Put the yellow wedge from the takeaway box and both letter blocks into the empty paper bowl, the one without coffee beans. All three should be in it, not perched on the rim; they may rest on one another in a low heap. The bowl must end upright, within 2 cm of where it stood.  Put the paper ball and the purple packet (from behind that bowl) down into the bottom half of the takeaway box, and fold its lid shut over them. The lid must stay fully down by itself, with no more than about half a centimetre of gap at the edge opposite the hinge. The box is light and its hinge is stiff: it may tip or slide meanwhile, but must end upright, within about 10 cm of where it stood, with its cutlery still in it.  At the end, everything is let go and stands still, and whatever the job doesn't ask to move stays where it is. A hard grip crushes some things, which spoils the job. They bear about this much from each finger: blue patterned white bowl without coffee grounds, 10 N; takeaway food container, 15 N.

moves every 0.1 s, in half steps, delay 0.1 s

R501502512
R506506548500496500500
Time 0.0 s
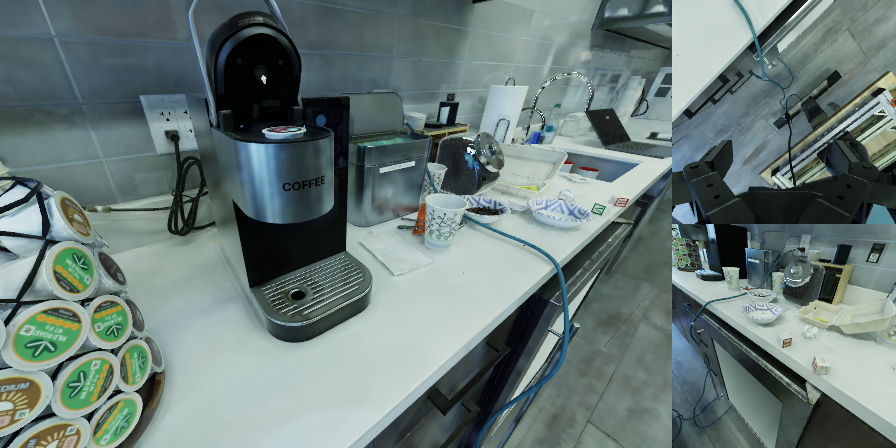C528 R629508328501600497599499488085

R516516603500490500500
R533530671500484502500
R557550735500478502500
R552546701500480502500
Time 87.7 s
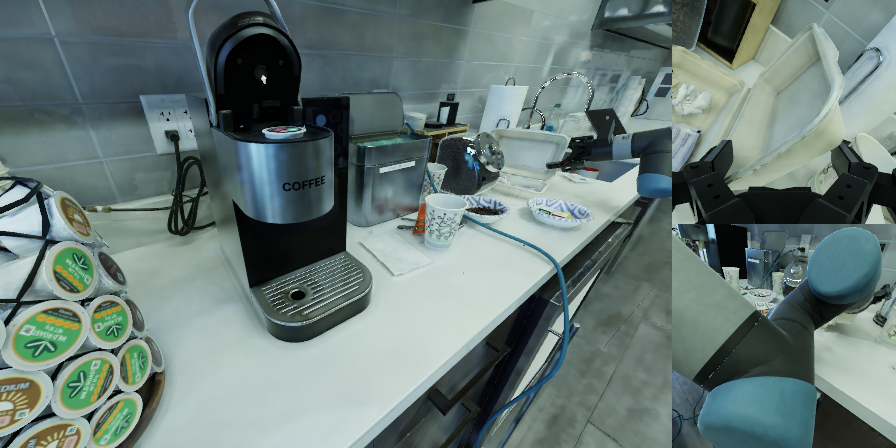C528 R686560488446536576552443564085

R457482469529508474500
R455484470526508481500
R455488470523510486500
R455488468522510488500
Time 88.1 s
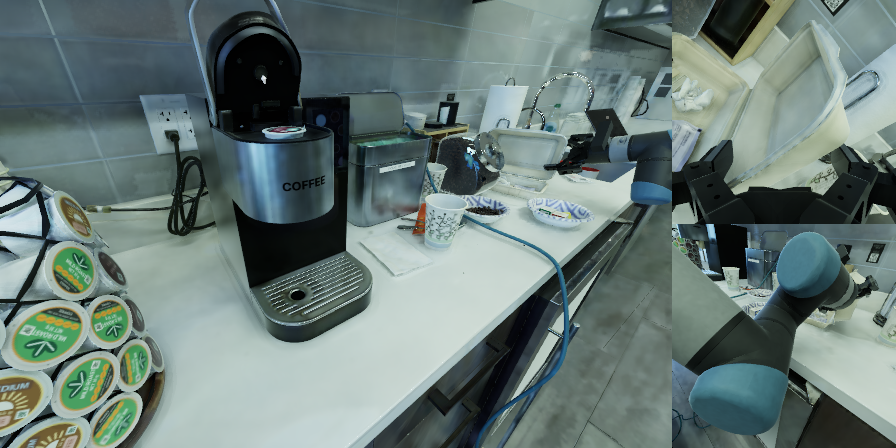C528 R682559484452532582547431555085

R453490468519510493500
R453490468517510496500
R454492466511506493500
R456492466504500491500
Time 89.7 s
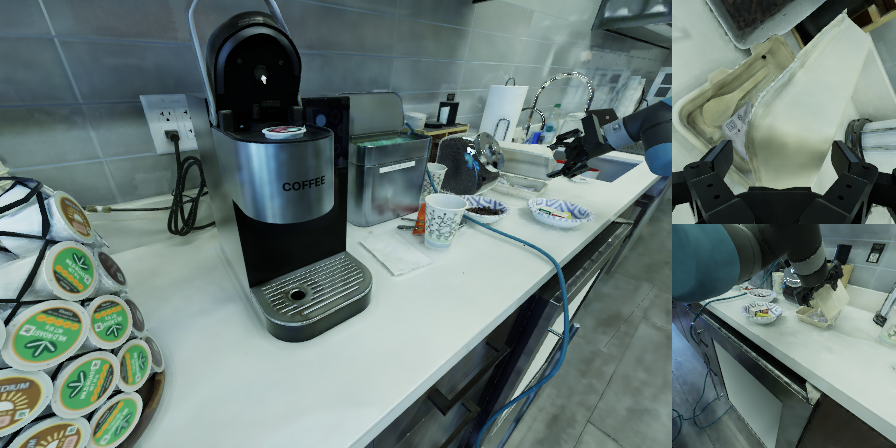C528 R669562466458569559505437577085

R480504460457470453500
R480504462459468452500
R481504466459468452500
R482506468460468454500
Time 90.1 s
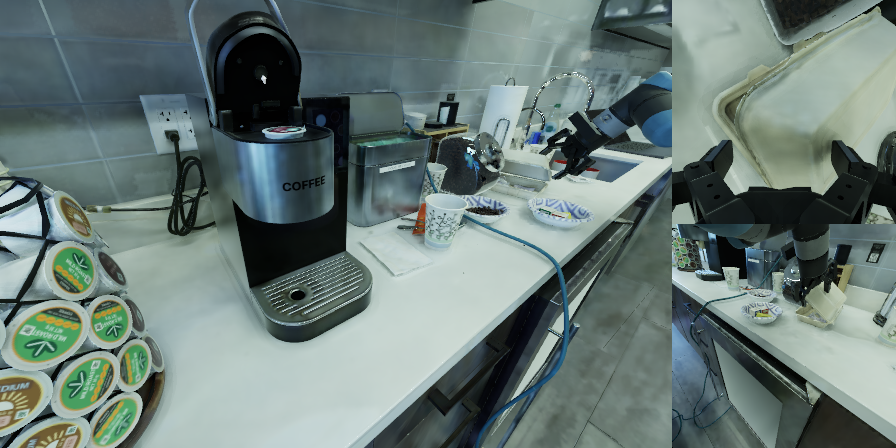C528 R667564462467585540484453587085

R480510468460470454500
R478520468458472455500
R482518476469478467500
R483522480475482473500
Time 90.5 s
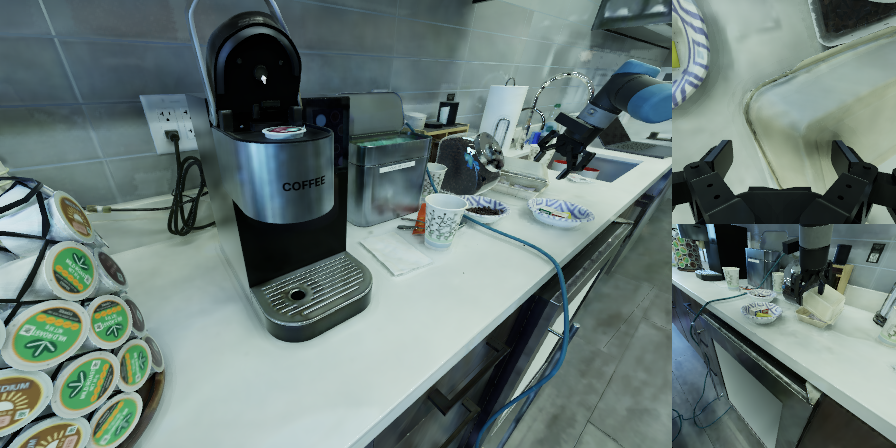C528 R665566458480596522467472590085

R484524484483486482500
R484522487488490486500
R485524489491494490500
R485524489494496493500
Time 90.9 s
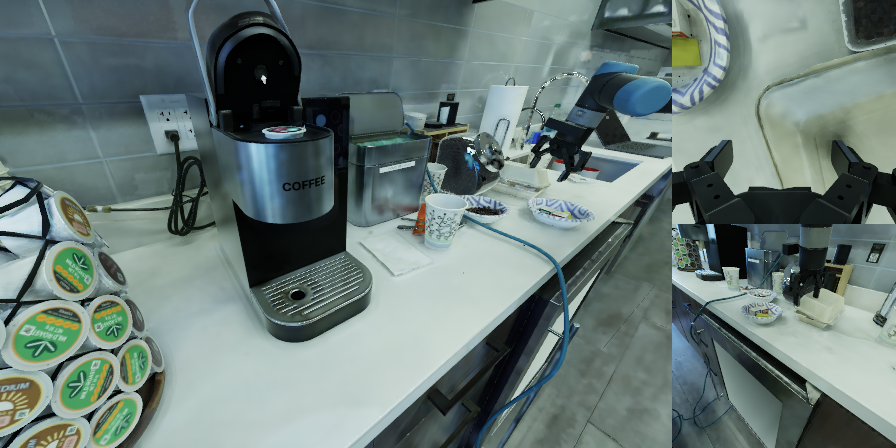C528 R664568456487598514460481590085

R485524491
R488520493
R488522495
R491522496
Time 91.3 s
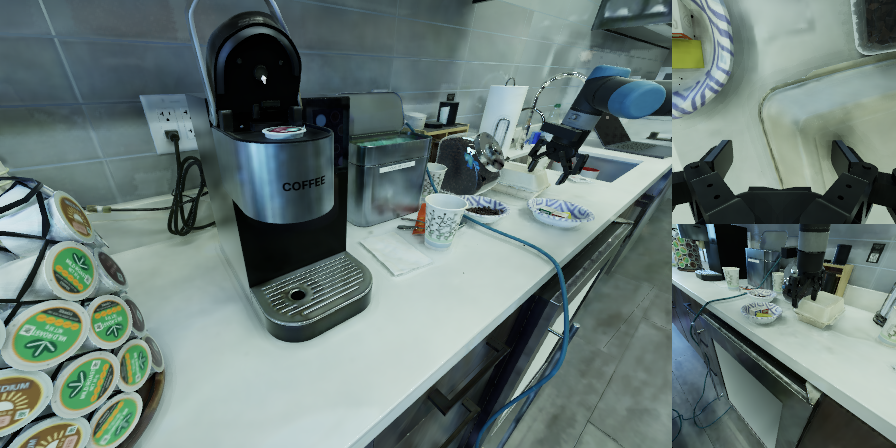C528 R663571456488598513459483590085

R491520496
R493516498
R493512498
R493500498
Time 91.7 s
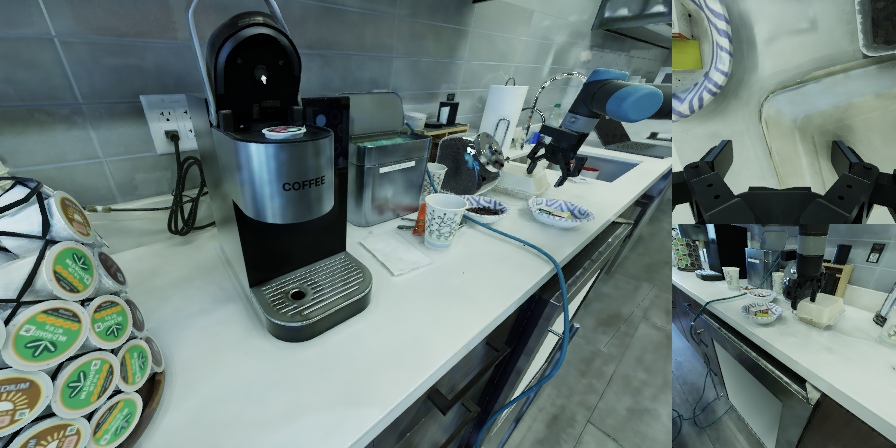C528 R663572456488598513459483590085

R495488497
R495478497
R495468497
R495470497
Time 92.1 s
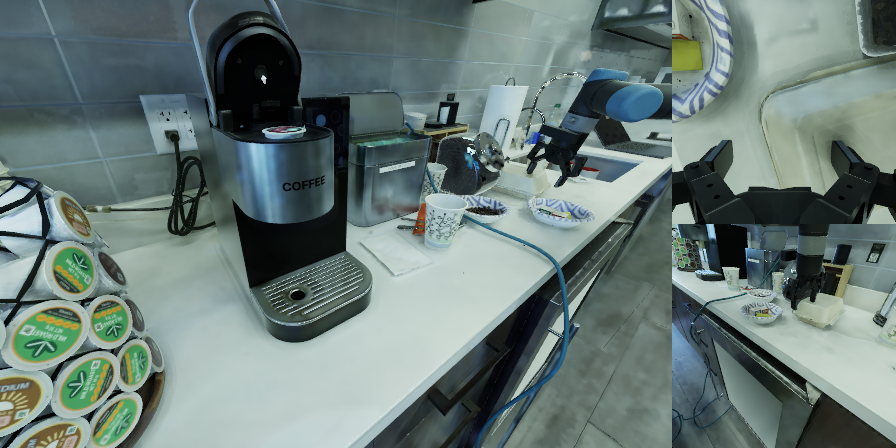C528 R662572455488599512459484590085

R496474499
R496480499
R494484500
R494486501
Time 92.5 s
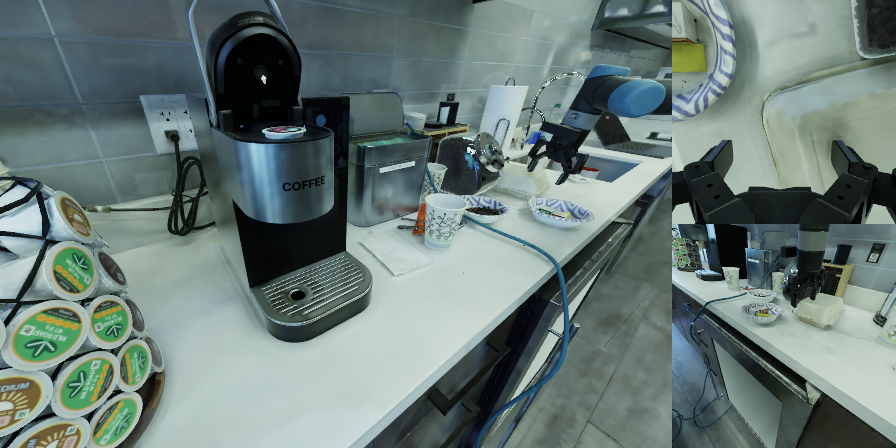C528 R662570455488599512459484590085

R494488501
R496490501
R496492501
R498494500
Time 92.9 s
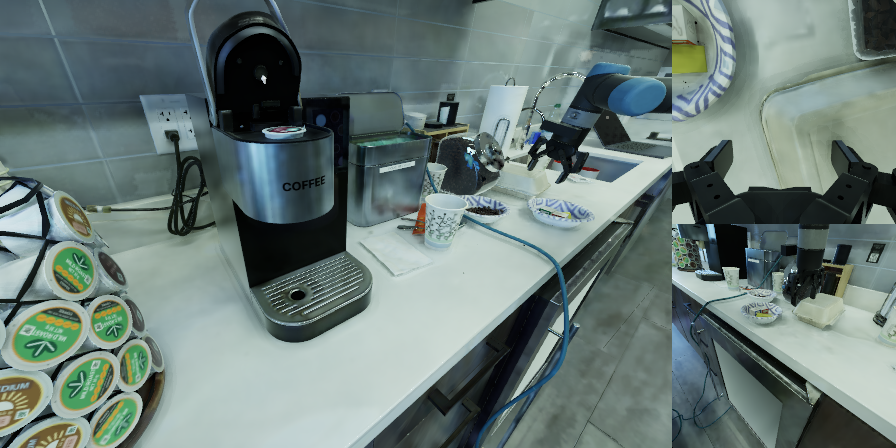C528 R662569455488599512459484590085

hold
hold
hold
hold
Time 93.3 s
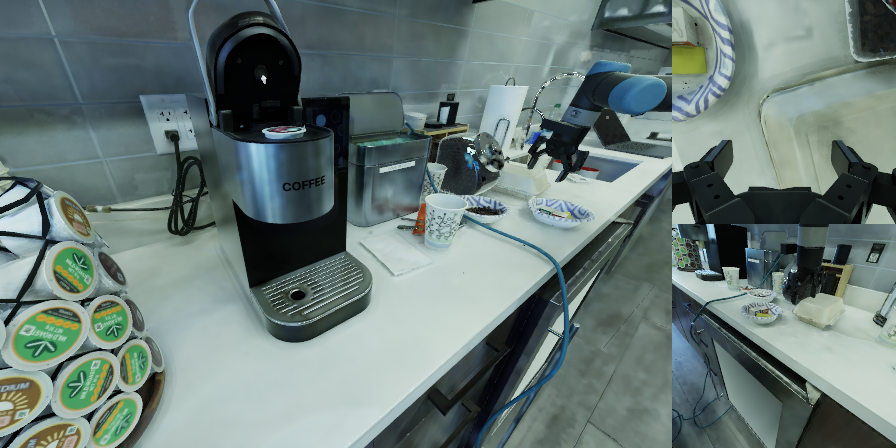C528 R662568455488598513459484590085

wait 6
R516466480
R543398440
R556364418
R551378425
R537412443
R522450466
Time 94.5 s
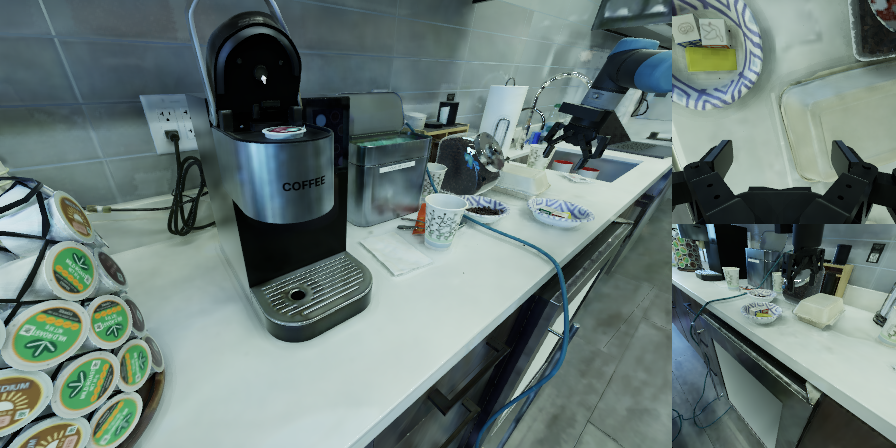C528 R667554447488599513459484590085

R512476481
R506490490
R503496495
hold
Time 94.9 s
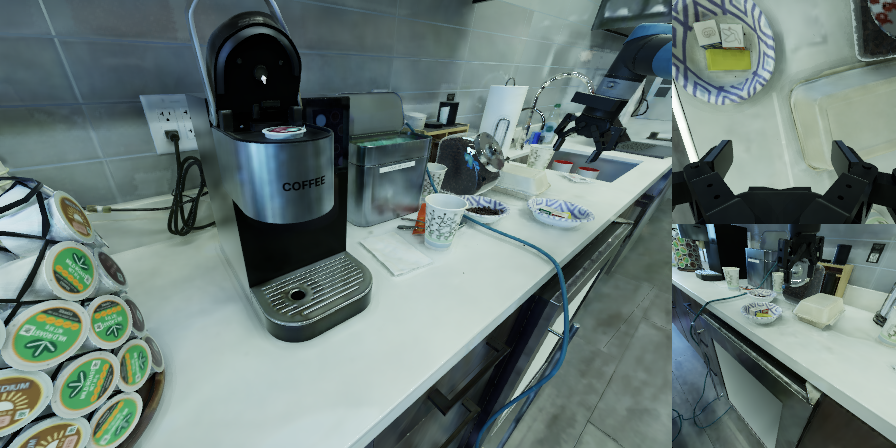C528 R669550445488599513459484590085

hold
R499504502
R499504502
R499504502
R499504502
R499504502
R499504502
R498504500
hold
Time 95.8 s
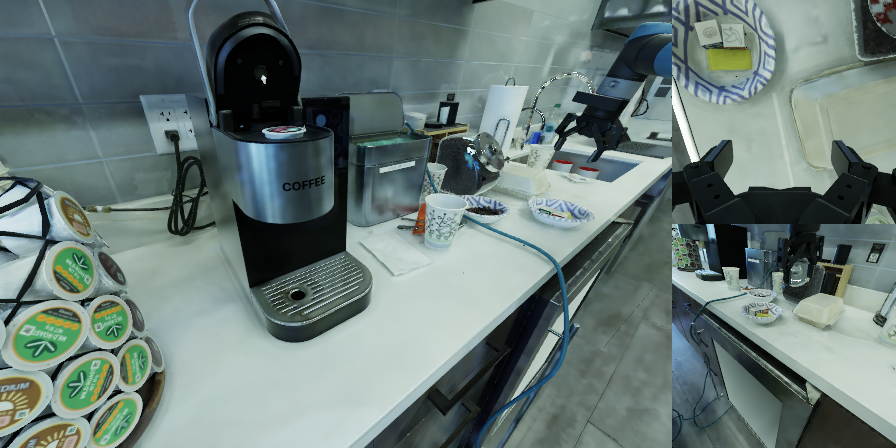C528 R669550445488598513459484590085

hold
hold
hold
hold
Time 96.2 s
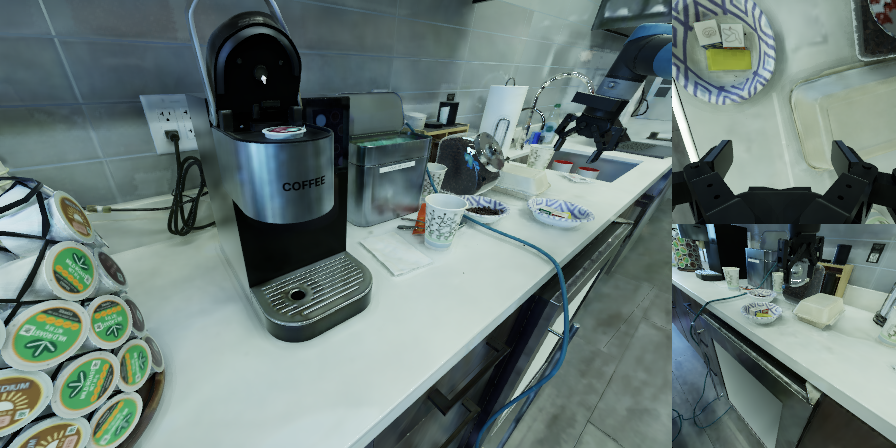C528 R669551445488598513459484590085

hold
hold
hold
hold
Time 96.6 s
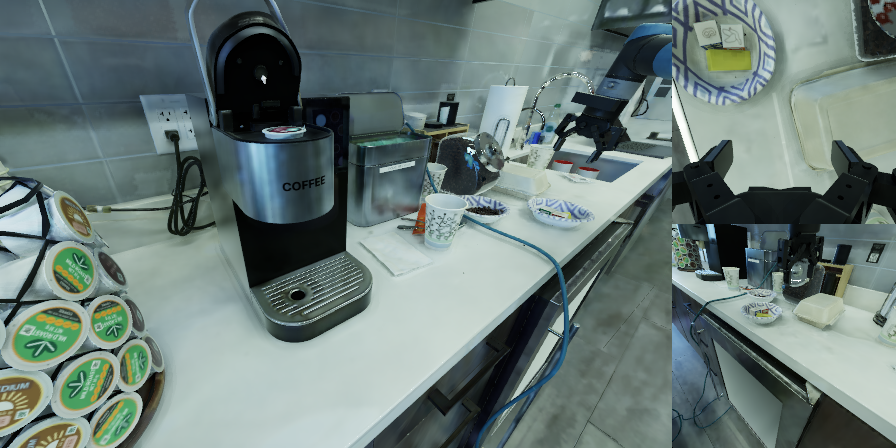C528 R669551445488598513459484590085

hold
hold
hold
hold
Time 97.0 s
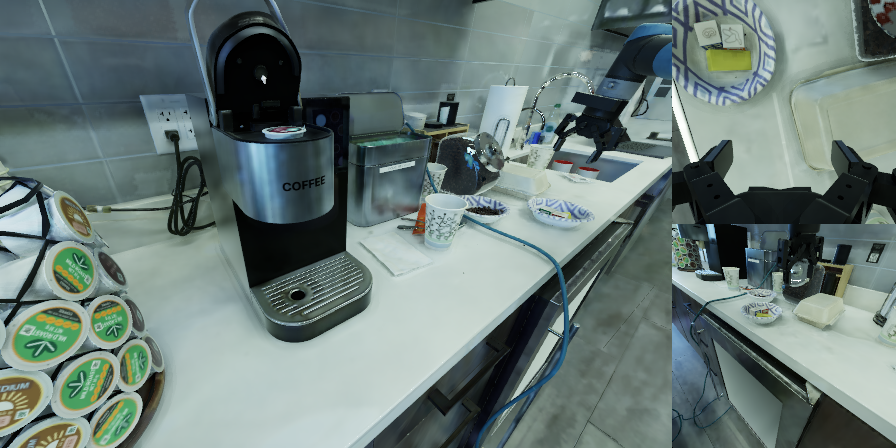C528 R669551445488599513459484590085

done
